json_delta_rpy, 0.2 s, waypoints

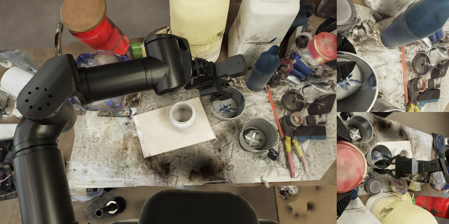R 446 -317 339, -4 68 -73, 100 7 1, 75. L 441 -137 102, 5 -54 -84, -100 -4 -3, 11. Camera 145 6 868, 29 6 -95, -1 -100 -7

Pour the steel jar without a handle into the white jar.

{"right": {"position": {"x": 0.0, "y": -0.1, "z": 0.0}, "rotation": {"roll": 0.0, "pitch": -0.1, "yaw": -0.1}, "grip": 0.35}, "left": {"position": {"x": -2.1, "y": -1.6, "z": -22.5}, "rotation": {"roll": 0.0, "pitch": 2.0, "yaw": 0.5}, "grip": 0.00}}
